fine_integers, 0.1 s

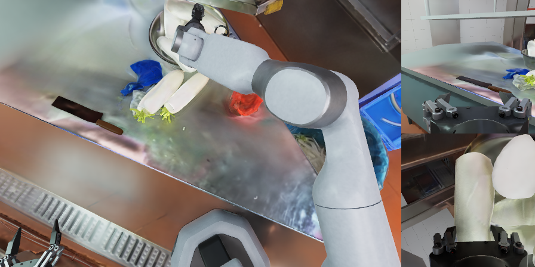R 872 -343 162, 79 -38 -47, -20 57 -80, 64. L 420 330 197, 93 -26 -27, -27 -96 1, 90. Camera 282 -60 770, 27 -14 -95, -47 -88 0
87166,-34320,16234,-7415,20844,-9413,6447,42001,32991,19674,23528,-3068,17824,8980

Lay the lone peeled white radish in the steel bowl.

88156,-34171,17077,-7248,20820,-9401,2372,42001,32990,19675,23528,-3069,17824,8980
